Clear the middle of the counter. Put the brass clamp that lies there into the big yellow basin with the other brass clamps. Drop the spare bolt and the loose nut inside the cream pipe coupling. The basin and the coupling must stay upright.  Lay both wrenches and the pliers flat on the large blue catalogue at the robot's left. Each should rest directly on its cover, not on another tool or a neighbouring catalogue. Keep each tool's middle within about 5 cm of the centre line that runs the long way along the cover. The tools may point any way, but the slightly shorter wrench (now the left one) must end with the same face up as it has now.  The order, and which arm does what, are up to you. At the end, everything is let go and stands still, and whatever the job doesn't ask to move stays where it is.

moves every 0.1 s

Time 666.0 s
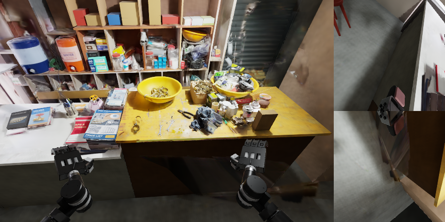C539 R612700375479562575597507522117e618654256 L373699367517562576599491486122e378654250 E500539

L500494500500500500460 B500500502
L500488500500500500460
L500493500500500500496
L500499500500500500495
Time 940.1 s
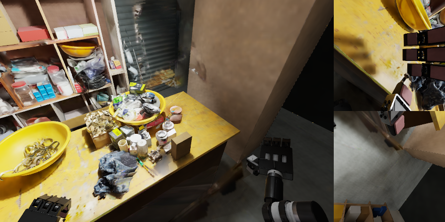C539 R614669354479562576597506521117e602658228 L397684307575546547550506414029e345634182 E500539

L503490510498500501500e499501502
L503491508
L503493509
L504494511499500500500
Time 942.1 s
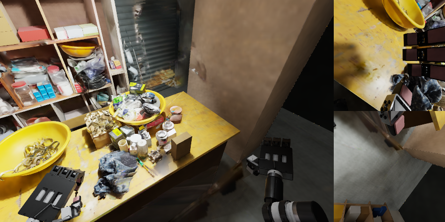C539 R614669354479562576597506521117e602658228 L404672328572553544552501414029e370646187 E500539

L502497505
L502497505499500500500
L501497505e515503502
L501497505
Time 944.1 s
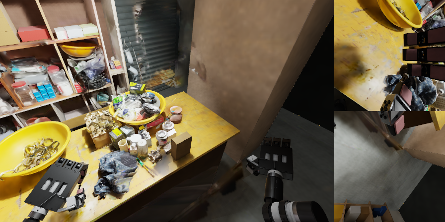C539 R614669354479562576597506521117e602658228 L406669334571555543552499415029e382649191 E500539

Le505500500
Le505500500
hold
hold
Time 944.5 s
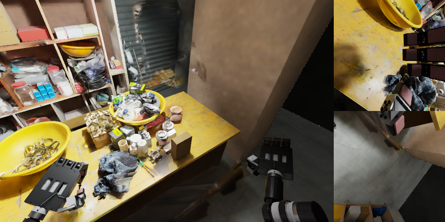C539 R614669354479562576597506521117e602658228 L406669334572555543552499415029e383649191 E500539

hold
hold
hold
hold
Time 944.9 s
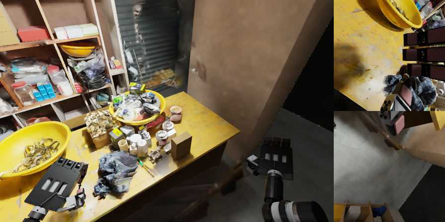C539 R614669354479562576597506521117e602658228 L406669334571555543552499415029e383649191 E500539

hold
hold
L502500503e509501503
L503499506e512503506
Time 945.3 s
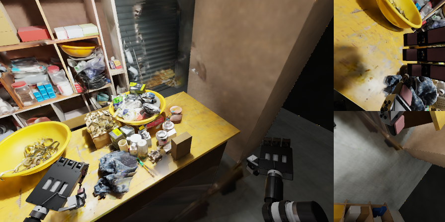C539 R614669354479562576597506521117e602658228 L406669335571555543552500415029e385649192 E500539

L503498507
L502499506499500501500
L502498506
L502498507e502503507
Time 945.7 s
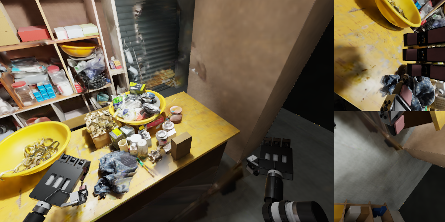C539 R614669354479562576597506521117e602658228 L407668338571556543552498415029e390651195 E500539

L502499507e499503507
L502499507
L503498506
L503498506
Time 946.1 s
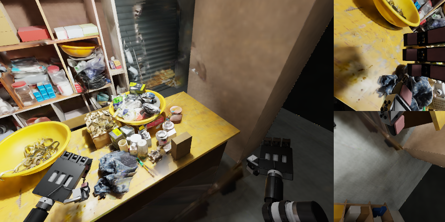C539 R614669354479562576597506521117e602658228 L408668340571556543552499415029e391652198 E500539

L502499507
L502499507
L502499507
L502499506
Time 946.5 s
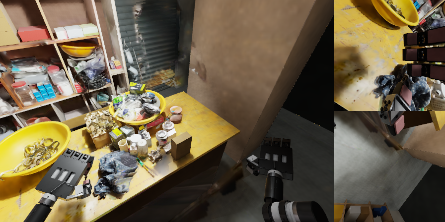C539 R616668353480562576598506521117e604657227 L411667343571556543552499415029e395652200 E500539

L503498506
L503498507
L502499507
L502499506
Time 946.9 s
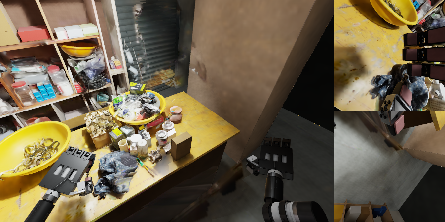C539 R616668353480562576598506521117e604657227 L412667345571556543552499415029e398653203 E500539

L502499506
L502499507
L503498507500499501500
L503498506
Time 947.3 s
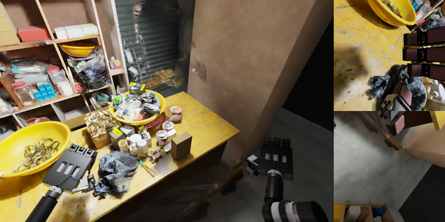C539 R616668353480562576598506521117e604657227 L413666348570556543553499415029e401653206 E500539

L503499506
L502499507
L502499507
L502499506
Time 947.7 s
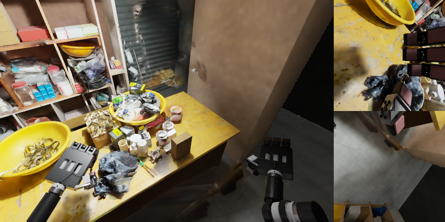C539 R616668353480562576598506521117e604657227 L414666351570556543553499415029e403654209 E500539

L502499504
L501499503
L501499504
L502499504
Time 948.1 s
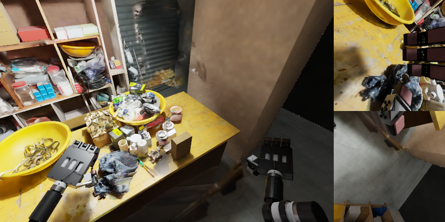C539 R616668353480562576598506521117e604657227 L414666352570556543553499415029e404654210 E500539

L502499504
L501499504
L501499504
L501499503
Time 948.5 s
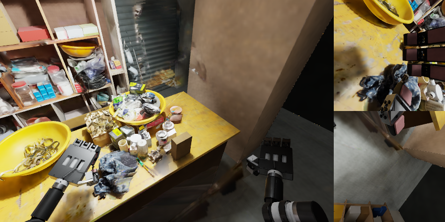C539 R616668353480562576598506521117e604657227 L415665354570556543553499415029e405654212 E500539

L501499502
L501499502
L501500503
L501500503
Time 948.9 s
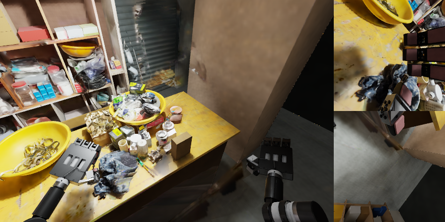C539 R616668353480562576598506521117e604657227 L415665355570556543553499415029e406654213 E500539

L501499502
hold
L501500502
L501500503
